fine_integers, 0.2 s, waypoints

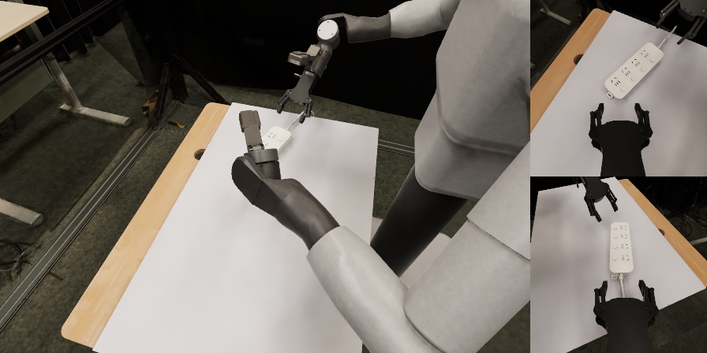R 379 -220 77, 25 73 -64, 94 -33 0, 72. L 417 36 77, 28 -58 -77, -90 -44 1, 72. Camera 244 521 693, 18 -61 -77, -96 -28 0
37868,-21971,7720,-20148,-14314,-9417,7240,41721,3578,7707,22553,-13975,8116,7240

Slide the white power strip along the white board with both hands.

37888,-21972,7734,-20136,-14334,-9417,7240,41754,3450,7630,22541,-13999,8145,7145
